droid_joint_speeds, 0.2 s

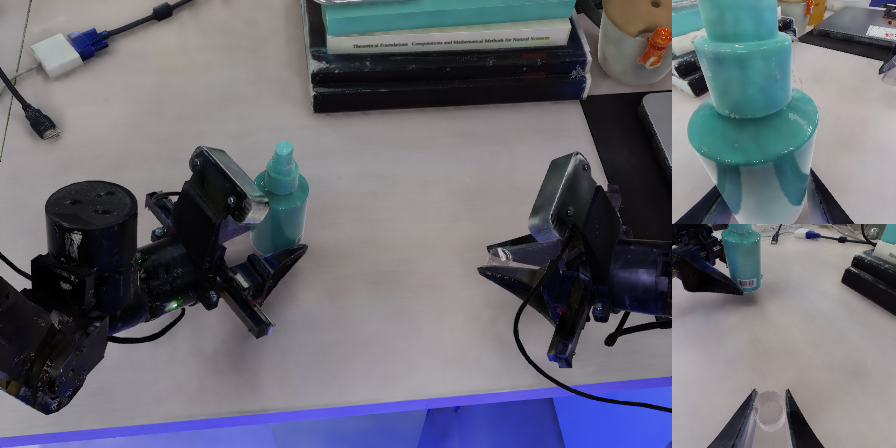R joints 7 90 22 30 -47 -30, 285 -143 48, 42 79 -45, 87 -48 -3, 19. L joints -26 111 27 63 27 12, 336 45 41, 53 -77 -35, -82 -57 1, 46. Camera -39 19 617, 55 -4 -83, -7 -100 0

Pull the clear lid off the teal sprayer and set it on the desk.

[0.00, 0.52, -0.10, 0.58, -0.01, 0.00, 1.00, 0.04, 0.35, 0.00, 0.33, 0.04, 0.02, 1.00]
